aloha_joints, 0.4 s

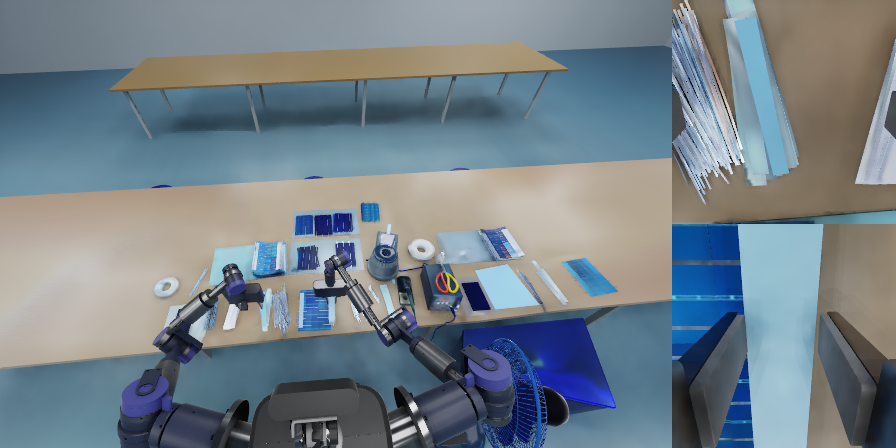R joints 150 -102 -96 -45 1 105 30, 531 -44 43, -1 -1 -100, -3 -100 1, 31. L joints 39 62 -48 -99 -58 116 118, 483 327 142, 0 0 -100, 3 100 0, 89. Camera -109 -42 1320, 67 -3 -74, -7 -100 -2
[0.675, 1.075, -0.842, -1.722, -1.008, 2.017, 2.067, 0.99, 2.616, -1.777, -1.675, -0.790, 0.019, 1.838, 0.532, 0.35]

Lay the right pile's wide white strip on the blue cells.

[0.680, 1.075, -0.842, -1.727, -1.007, 2.011, 2.073, 1.00, 2.653, -1.807, -1.672, -0.706, 0.011, 1.792, 0.562, 0.31]
